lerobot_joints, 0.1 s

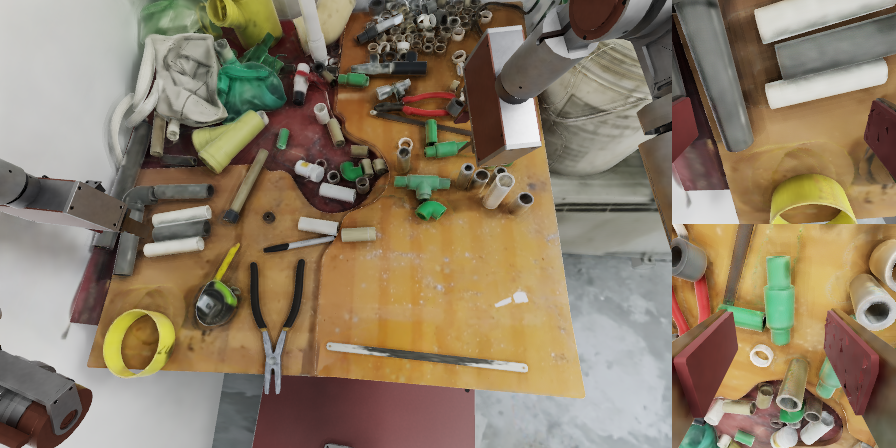R joints 162 -92 -117 -36 30 89 96, 696 -154 95, 24 16 -96, -94 -19 -27, 45. L joints -116 -88 105 -109 -11 132 -19, 479 415 106, 4 -1 -100, -3 -100 1, 84. Camera 348 -58 589, 32 18 -93, 13 -98 -15
{"right_j1.pos": 162.4, "right_j2.pos": -91.7, "right_j3.pos": -116.5, "right_j4.pos": -35.7, "right_j5.pos": 30.5, "right_j6.pos": 88.9, "right_j7.pos": 95.5, "right_grip.pos": 53, "left_j1.pos": -116.2, "left_j2.pos": -88.2, "left_j3.pos": 104.8, "left_j4.pos": -109.2, "left_j5.pos": -11.0, "left_j6.pos": 131.6, "left_j7.pos": -18.7, "left_grip.pos": 100}

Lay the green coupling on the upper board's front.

{"right_j1.pos": 162.7, "right_j2.pos": -92.3, "right_j3.pos": -116.9, "right_j4.pos": -33.0, "right_j5.pos": 30.5, "right_j6.pos": 86.8, "right_j7.pos": 94.9, "right_grip.pos": 53, "left_j1.pos": -116.2, "left_j2.pos": -88.2, "left_j3.pos": 104.8, "left_j4.pos": -109.2, "left_j5.pos": -11.0, "left_j6.pos": 131.6, "left_j7.pos": -18.7, "left_grip.pos": 100}
